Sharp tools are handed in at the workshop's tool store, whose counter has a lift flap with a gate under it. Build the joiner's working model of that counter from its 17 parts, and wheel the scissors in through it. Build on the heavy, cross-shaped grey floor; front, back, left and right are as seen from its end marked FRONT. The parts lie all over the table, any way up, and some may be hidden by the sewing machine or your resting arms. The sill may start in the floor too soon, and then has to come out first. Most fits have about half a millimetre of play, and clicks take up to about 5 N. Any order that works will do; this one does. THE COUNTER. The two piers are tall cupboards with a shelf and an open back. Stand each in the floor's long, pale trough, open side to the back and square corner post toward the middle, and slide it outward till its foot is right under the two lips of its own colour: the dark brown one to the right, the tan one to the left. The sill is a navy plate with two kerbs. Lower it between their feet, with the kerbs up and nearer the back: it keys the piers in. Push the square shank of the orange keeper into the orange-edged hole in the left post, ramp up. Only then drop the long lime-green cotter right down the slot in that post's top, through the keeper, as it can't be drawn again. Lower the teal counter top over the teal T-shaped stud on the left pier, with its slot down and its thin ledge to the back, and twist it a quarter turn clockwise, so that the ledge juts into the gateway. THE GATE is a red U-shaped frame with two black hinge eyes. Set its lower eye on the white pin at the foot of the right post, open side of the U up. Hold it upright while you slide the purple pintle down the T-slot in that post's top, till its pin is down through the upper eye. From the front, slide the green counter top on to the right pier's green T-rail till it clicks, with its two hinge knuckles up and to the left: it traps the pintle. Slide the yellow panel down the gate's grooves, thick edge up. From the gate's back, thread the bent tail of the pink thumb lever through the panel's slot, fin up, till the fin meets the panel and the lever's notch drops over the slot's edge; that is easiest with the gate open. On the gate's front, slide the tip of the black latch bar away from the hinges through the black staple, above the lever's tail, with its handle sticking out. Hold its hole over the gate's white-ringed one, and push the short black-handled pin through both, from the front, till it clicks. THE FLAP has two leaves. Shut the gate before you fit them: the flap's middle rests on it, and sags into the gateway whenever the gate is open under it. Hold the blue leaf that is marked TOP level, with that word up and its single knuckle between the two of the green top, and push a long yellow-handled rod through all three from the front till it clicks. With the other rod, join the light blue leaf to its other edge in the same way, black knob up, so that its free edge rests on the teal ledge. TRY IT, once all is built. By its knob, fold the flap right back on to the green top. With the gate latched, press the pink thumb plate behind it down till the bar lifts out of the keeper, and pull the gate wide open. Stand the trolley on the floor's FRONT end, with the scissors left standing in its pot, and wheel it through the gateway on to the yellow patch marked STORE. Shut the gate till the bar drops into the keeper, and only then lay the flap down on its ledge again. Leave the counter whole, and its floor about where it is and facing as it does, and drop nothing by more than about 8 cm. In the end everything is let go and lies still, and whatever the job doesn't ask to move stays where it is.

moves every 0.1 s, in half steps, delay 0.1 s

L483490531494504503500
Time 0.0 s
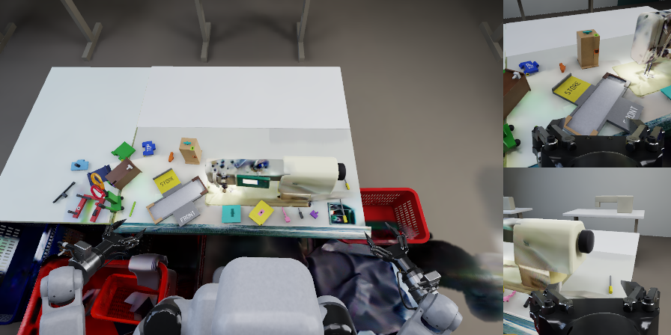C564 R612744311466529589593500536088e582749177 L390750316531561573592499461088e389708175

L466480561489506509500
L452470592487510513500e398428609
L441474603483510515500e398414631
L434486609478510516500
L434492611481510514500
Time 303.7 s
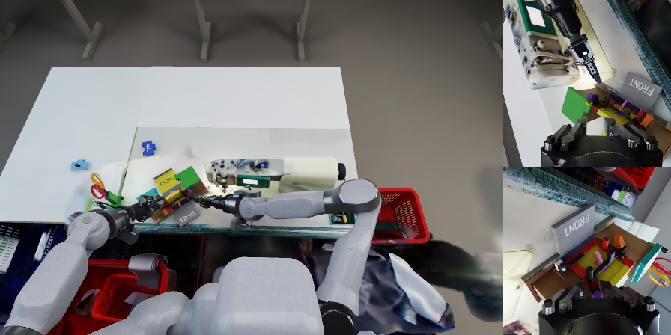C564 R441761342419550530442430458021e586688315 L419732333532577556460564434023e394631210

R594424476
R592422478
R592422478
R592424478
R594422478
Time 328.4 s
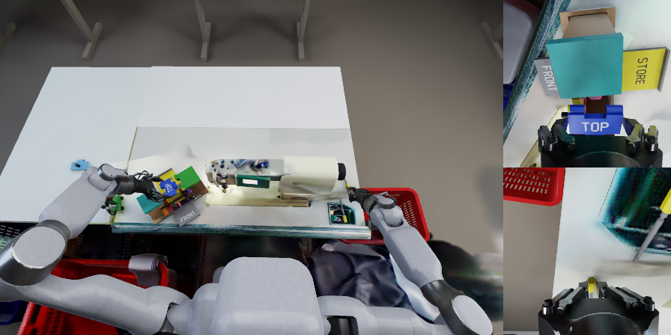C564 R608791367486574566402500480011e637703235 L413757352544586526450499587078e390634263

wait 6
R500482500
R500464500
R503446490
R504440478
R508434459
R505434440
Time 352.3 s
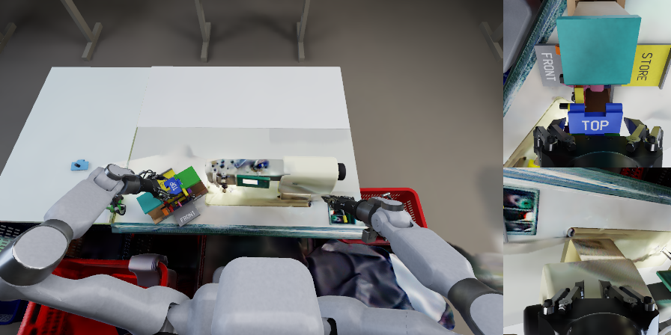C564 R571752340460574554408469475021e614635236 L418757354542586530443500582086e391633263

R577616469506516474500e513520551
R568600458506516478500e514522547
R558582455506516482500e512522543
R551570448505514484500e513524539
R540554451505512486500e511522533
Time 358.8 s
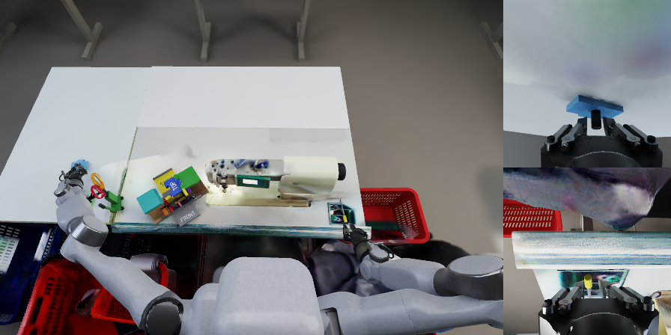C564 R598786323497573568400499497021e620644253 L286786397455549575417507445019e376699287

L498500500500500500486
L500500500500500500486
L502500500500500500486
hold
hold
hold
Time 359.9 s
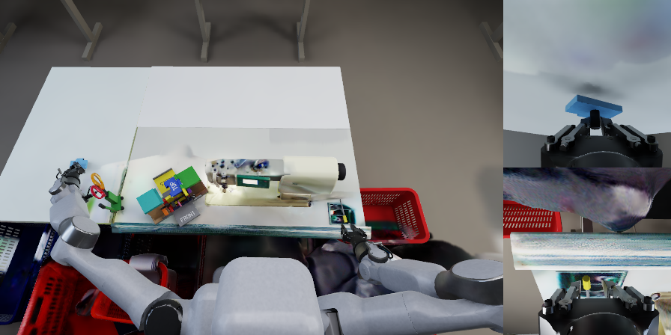C564 R597787323498573568400500497031e621645251 L288779395459551575414507449015e373691283

L545404486496526496490
L550398484496528496490
Re513514467 L550394482494530497490
Re515514465 L552386481494530499490e502426454
L554378481496532502490e510426461
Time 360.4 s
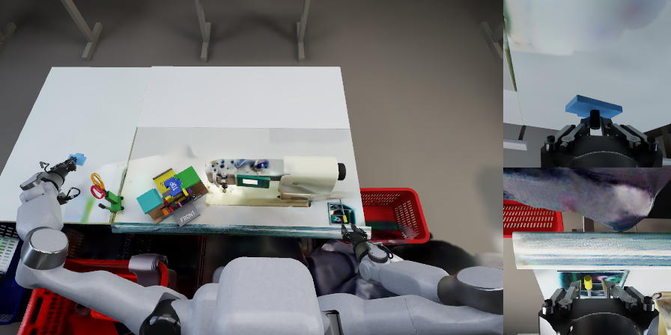C564 R598786323498573568400500497031e623647247 L302756391481558579404507472015e370672269

L560382477494532503490
L563386473491532505490
Re508510477 L583402469491532507490
Re510510477 L594420462493530507490
L612454456491528507490
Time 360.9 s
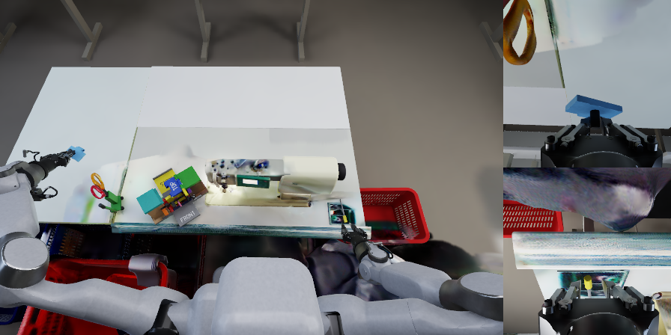C564 R598786323498573568400500497031e624648245 L321731384502564577400502501015e374653259

L617476452491528509490
L625490453491528509490
L625496451491526509490e551430466
L625498451491524511490e557430471
Re505506484 L623502449489522511490
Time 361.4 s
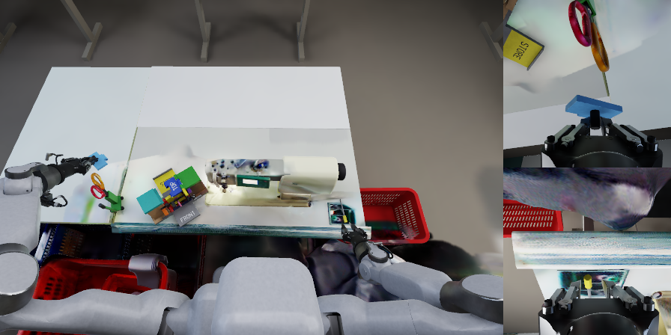C564 R598786323498573568400500497031e625649243 L351726372514571569404494526015e384636249

Re505506484 L625508449489520511490
L625510451491518511490
L625522451491518511490
L621532453491518511490
L621542455491516509490
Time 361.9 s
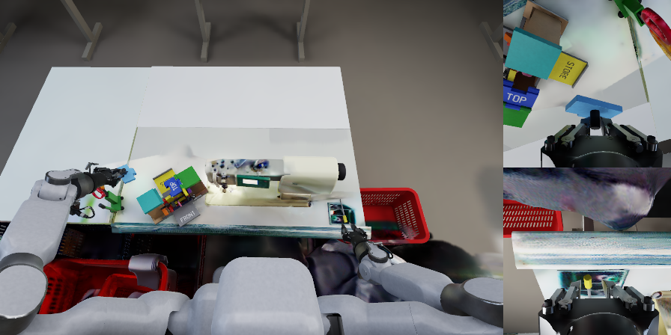C564 R598786323498573568400500497031e625649242 L382731359517579559410488542015e397624243

L620548457491514509490
L608552459493512507490e539478510
L594552462493512505490e531482515
L547554472494506503490
L511548485
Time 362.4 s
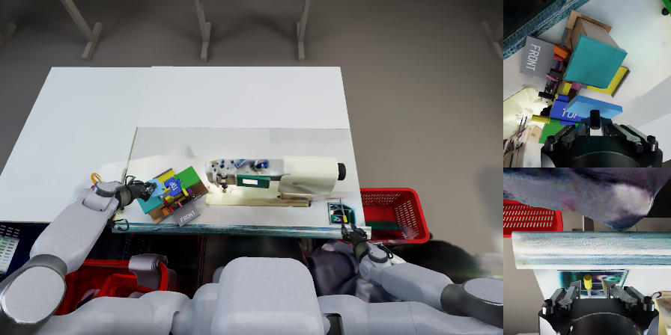C564 R598786323498573568400500497031e625650242 L406742350516583553416484551015e405618243

L493538493
Re503504490 L493532493
Re503504490 L494518495
L496508498
L496502500
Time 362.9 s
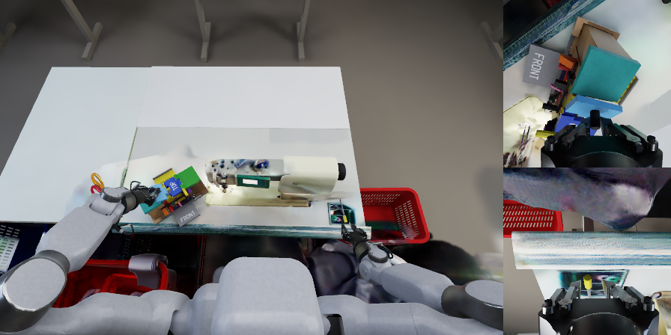C564 R598786323498573568400500497031e626650241 L407749348517584552416484552015e403620246

L496502500
L496502500
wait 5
R501504506500496500500
R505508512498492500500
R508512519498492500500
R510516521500494500500
R507516517
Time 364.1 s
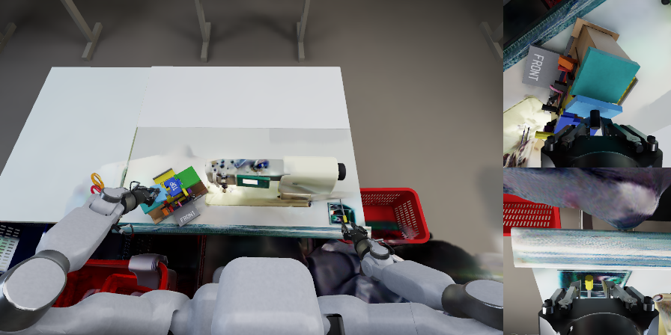C564 R598788326495574567400500493031e627652241 L406749348516584552416484552015e403620247

R503512514
R499506508
hold
hold
hold
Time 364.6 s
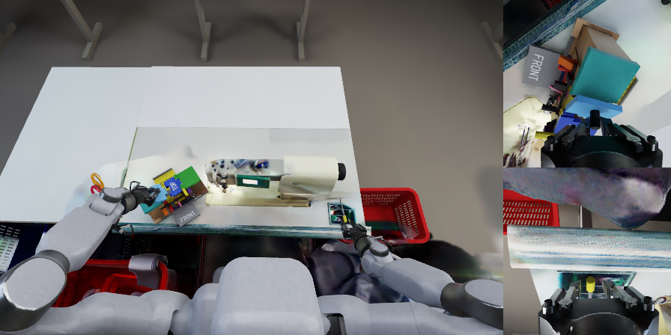C564 R599790328494574567400500492031e628655241 L406749348516584552416484552015e403620247

R502502500500500500469
R502500500500500500469
R500500500500500500480
R500500500500500500490
R498500500500500500490
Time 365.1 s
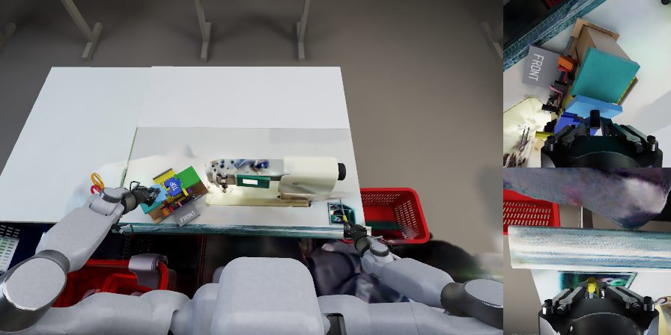C564 R599790328494574567400500492011e628654241 L406749348516584552416484552015e403620247

R500500500500500500490
R500482500
R500464500
R500420502
R498390500
R498370504
R498370500
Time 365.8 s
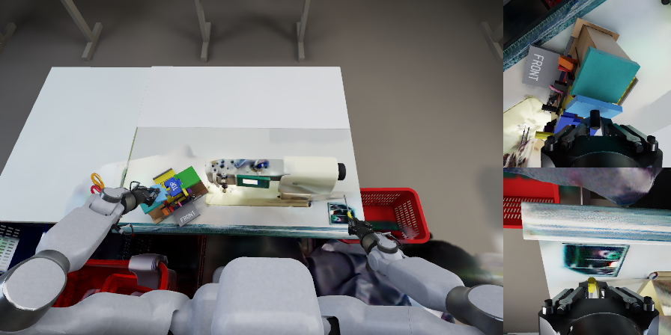C564 R599773328494574567400500492011e617639236 L406749348516584552416484552015e403620247

R498370502502498502490
R500372502501498506490
R496374504502498518490
R491374507504496526490
R462392503503496528490
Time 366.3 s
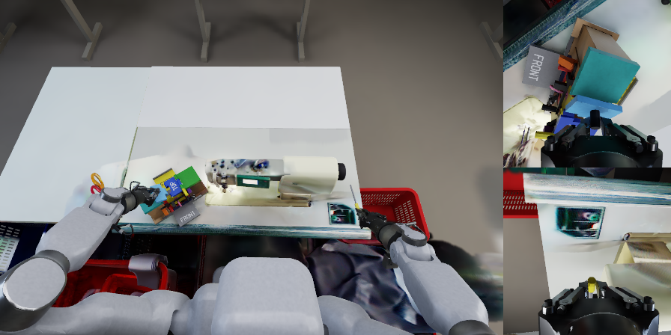C564 R596741327484574566401488489011e596622217 L406749348516584552416484552015e403620247

R430408500503496530490
R392446492501494532490
R376476491499492532490e495502488
R363496486495490534490e508504503
R367500484493492534490
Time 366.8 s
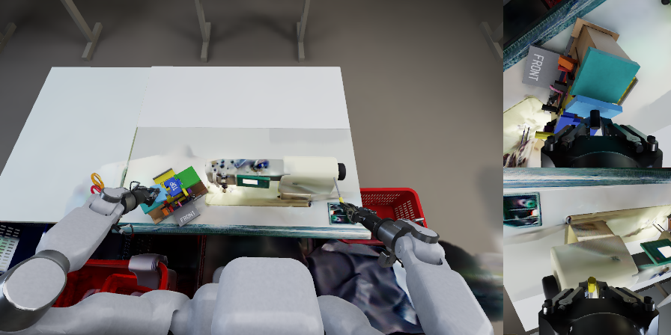C564 R573725326461565565409460485011e590622208 L406749348516584552416484552015e403620247

R365502482493490534490
R365502482493490534490
R365502484493490534490
R365502484491488531490
R363502482489488531490
